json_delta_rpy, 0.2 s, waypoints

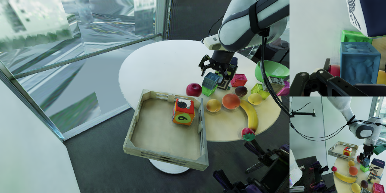R 577 -109 90, 0 0 -100, -97 -24 0, 88. Camera 315 448 518, 58 -38 -72, -55 -84 0

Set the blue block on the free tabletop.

{"arm": {"position": {"x": 0.1, "y": 0.0, "z": 0.0}, "rotation": {"roll": 0.0, "pitch": 0.1, "yaw": 0.0}, "grip": 0.95}}
